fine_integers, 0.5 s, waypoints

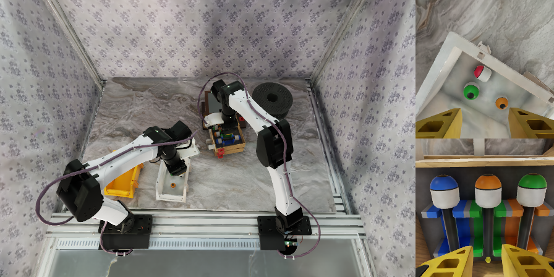R 385 -92 105, 0 0 -100, 98 21 0, 22. L 205 107 119, 6 -13 -99, -88 -47 1, 35. Camera -138 -15 952, 49 1 -87, 1 -100 0
38487,-9154,10539,19758,24414,-64,2185,20488,10731,11932,26260,-15670,1800,3514

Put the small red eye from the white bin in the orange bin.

38487,-9154,10539,19759,24414,-63,2294,20998,10660,11256,21143,-23036,1557,3582
